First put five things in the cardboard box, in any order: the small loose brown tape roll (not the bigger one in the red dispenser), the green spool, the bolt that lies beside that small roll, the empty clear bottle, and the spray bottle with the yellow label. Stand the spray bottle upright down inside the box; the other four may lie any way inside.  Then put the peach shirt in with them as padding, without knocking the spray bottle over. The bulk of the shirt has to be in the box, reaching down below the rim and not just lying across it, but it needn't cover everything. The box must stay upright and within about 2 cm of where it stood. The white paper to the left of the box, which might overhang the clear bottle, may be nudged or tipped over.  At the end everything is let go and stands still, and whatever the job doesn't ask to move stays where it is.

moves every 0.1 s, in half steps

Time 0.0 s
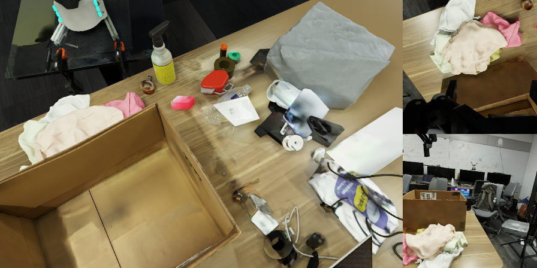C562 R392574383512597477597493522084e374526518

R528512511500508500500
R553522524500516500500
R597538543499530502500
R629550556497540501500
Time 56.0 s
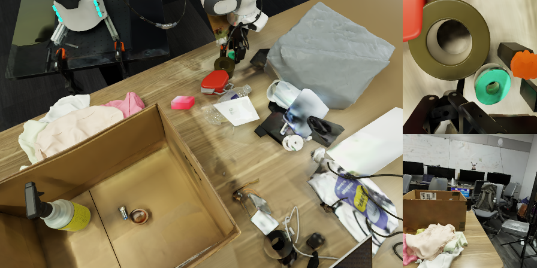C562 R535690435499600501477499597066e443552423

R508524503498506499500
R508506503
R506498500
R504498499
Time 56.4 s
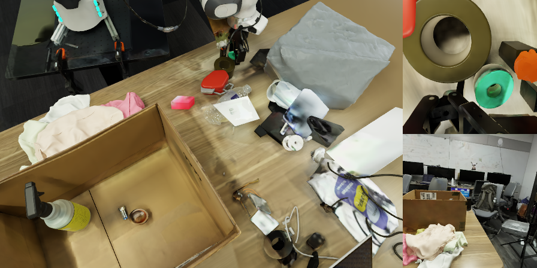C562 R536692435500600501478499597066e444554423

R500498500
hold
hold
hold
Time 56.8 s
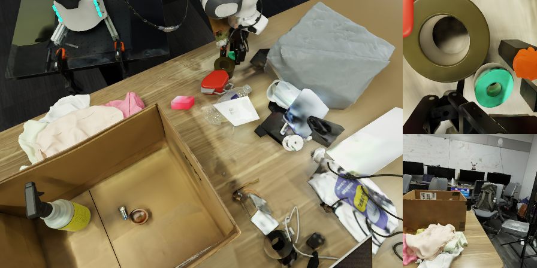C562 R536693435500600501479499598066e444554423

hold
hold
hold
R498498499500500500460
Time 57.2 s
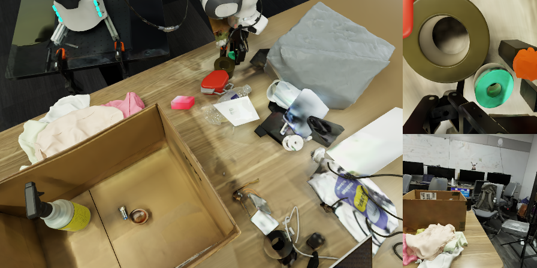C562 R536693435500600501480499598065e445554424

R498498499500500500460
R498498499500500500460
R498498499500500500460
R498498499500500500460
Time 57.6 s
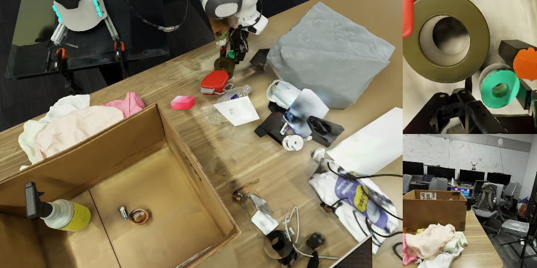C562 R536693435500600501480499598050e445554424

R498498499500500500460
R498498499500500500460
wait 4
R499466502
R499434502
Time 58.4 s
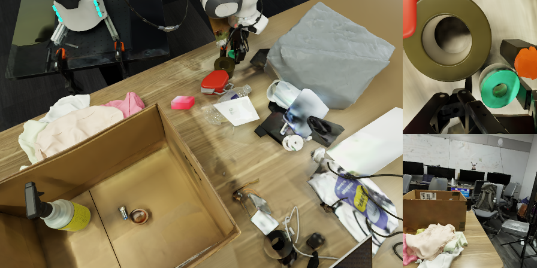C562 R537691434501600500480500598050e444553424

R494384498502510501490
R486344497504520501490
R464324469505532504490
R448322442505538504490
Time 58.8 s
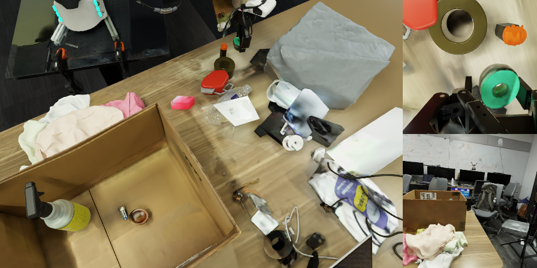C562 R539671432504600500490500599050e437542426

R429340411505540504490
R416360392505540504490
R410384379508538503490
R409398375508534503490
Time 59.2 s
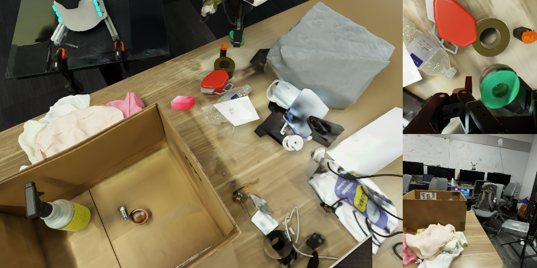C562 R531649412505600499512500599050e423529428

R412410372508528503490
R415416370509524503490
R419422372510522501490
R424426369510520501490
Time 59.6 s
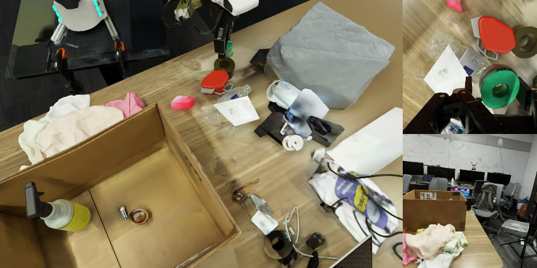C562 R518637389506600498528500596050e412523428

R429430365511518499490
R434434362511518499490
R436438356511518497490
R437440354511520497490
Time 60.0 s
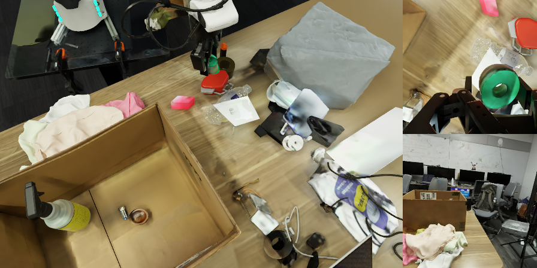C562 R506627365506600497540500592050e407522427

R439444353514520496490
R442450352514520496490
R447460349515520494490
R451472344515520492490
